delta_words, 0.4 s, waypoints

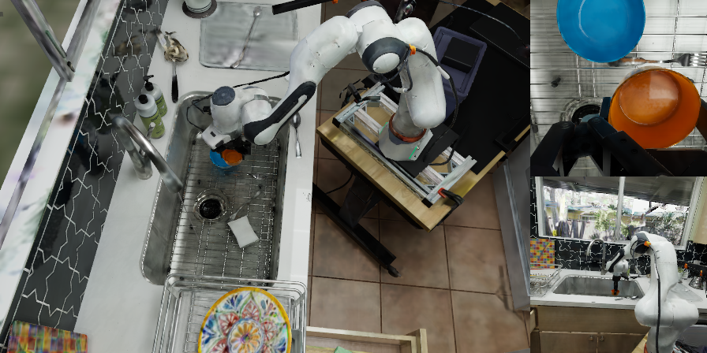R -112 1310 757, 2 100 0, 99 -2 -11, 74. Camera 1492, 0 89 46, 100 0 0

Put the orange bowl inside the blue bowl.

R left 39 down 75 away 68 ccw 1 tipleft 1 close 40
